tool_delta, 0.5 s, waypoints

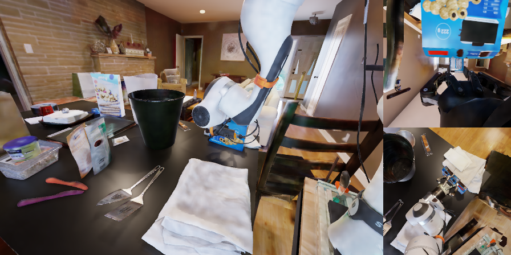R 215 227 736, 54 18 82, -84 3 54, 46. Camera 430, 2 41 91, 100 -4 0

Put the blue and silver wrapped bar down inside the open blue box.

R526509510500502502460
